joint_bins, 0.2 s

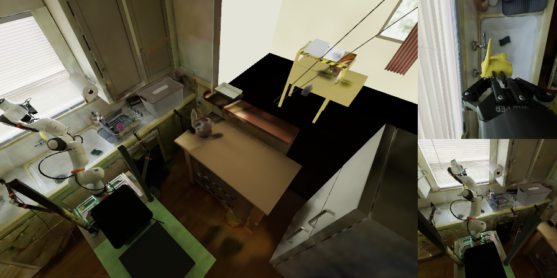R joints -25 46 78 -46 -62 71 -72, 701 39 403, 12 -17 -98, -99 -5 -11, 16. Camera -1226 -92 1649, 43 -48 -77, -74 -67 0

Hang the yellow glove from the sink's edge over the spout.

123 132 129 120 129 131 131 0
